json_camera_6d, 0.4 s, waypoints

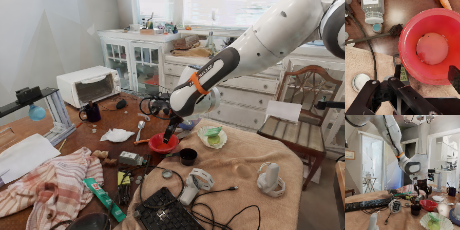R -17 100 834, -30 78 55, 34 -46 82, 71. Camera 625, -1 -86 -51
{"arm": {"position": [-0.017, 0.100, 0.834], "rotation": [-0.892, -0.436, 0.123, 0.337, -0.457, 0.823], "gripper": 0.071}}

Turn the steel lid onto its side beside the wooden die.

{"arm": {"position": [-0.187, 0.150, 0.817], "rotation": [-0.684, -0.705, -0.190, 0.280, -0.494, 0.823], "gripper": 0.068}}
